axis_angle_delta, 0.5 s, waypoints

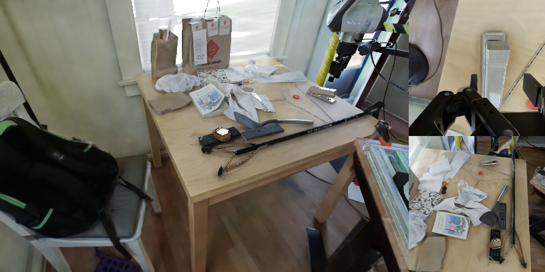R 645 136 113, 0 0 -100, -82 58 0, 58. Camera -466 484 571, 75 18 -63, 25 -97 2

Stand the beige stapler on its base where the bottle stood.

position: 1.3 1.6 -0.9; rotation: -0.61 -0.12 -0.78 0.5; gripper: 5.8
